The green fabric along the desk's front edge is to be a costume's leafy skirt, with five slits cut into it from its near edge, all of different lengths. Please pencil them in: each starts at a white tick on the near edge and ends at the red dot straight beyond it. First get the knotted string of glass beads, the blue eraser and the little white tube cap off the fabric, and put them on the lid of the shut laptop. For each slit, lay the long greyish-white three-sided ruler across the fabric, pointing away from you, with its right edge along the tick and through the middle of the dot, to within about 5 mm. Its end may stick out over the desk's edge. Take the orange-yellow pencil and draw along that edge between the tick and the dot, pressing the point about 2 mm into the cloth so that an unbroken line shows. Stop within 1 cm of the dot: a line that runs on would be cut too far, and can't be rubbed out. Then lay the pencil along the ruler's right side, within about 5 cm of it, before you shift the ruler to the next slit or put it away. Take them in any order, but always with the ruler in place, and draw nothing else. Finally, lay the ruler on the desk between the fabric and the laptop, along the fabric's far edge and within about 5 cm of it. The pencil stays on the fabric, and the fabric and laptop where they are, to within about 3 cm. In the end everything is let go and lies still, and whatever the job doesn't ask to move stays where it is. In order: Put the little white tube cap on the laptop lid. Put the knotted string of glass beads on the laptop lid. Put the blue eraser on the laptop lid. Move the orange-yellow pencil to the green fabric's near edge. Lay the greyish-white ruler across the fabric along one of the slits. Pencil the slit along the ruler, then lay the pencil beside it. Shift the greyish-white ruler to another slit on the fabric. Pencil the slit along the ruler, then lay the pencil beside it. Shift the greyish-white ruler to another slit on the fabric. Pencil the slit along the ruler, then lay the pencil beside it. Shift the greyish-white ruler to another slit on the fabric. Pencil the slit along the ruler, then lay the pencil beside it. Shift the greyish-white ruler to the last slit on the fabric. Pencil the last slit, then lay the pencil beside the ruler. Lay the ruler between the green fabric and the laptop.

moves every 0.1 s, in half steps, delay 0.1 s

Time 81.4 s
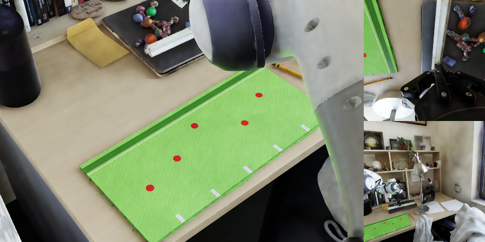C546 R506660479508598515437493577005e526565355

R547480422499442496496
R550496416500440494496
R549502414500438494496
R546502415502438494496
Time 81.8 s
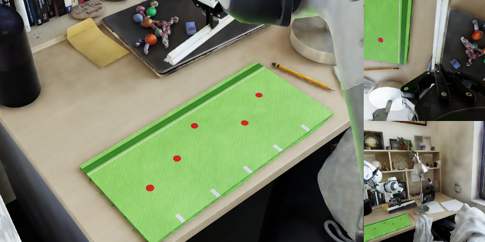C546 R511657471504599516420494559005e530550351

R547498420504438495496
R549494422504438495496
R550492425504438495496
R549492428504438495496
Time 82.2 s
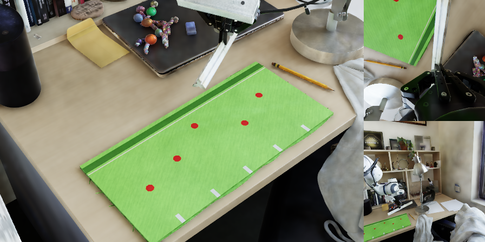C546 R517658460500599515406495534005e536540346

R548492430505438495496
R550492433506438493496
R551492435506438493496
R551492437508438494496
